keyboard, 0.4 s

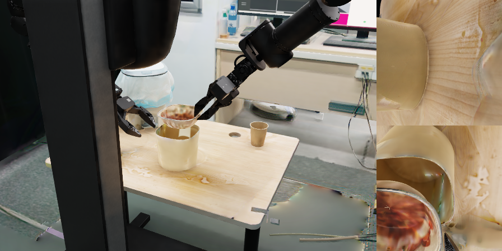R 34 491 1144, -57 76 30, -67 -65 36, 8. L -140 589 1215, 73 56 -38, 44 3 90, 92. Camera 680, 0 42 91, 100 0 0

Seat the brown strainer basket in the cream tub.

R> a5 f2 s5 q1 x8
